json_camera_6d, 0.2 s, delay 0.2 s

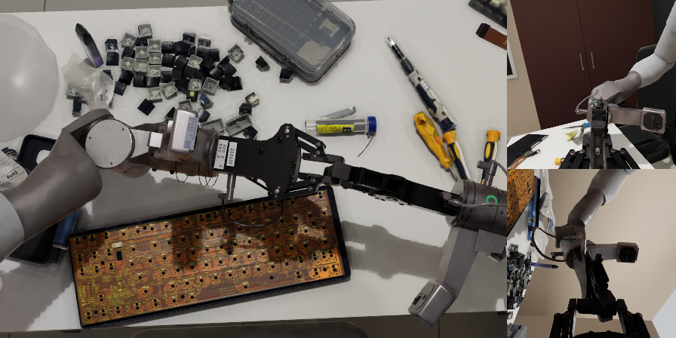R 99 6 941, -96 -27 -5, 7 -7 -99, 51. L 91 1 930, 96 14 -25, -17 98 -13, 16. Camera 1084, 0 -26 -97
{"right": {"position": [0.099, 0.006, 0.941], "rotation": [-0.264, 0.960, -0.090, 0.069, -0.075, -0.995], "gripper": 0.051}, "left": {"position": [0.091, 0.001, 0.930], "rotation": [-0.225, -0.166, -0.960, -0.172, 0.977, -0.128], "gripper": 0.016}}

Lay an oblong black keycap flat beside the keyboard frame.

{"right": {"position": [0.099, 0.006, 0.941], "rotation": [-0.264, 0.960, -0.089, 0.068, -0.073, -0.995], "gripper": 0.044}, "left": {"position": [0.091, 0.001, 0.931], "rotation": [-0.223, -0.166, -0.961, -0.171, 0.977, -0.130], "gripper": 0.031}}
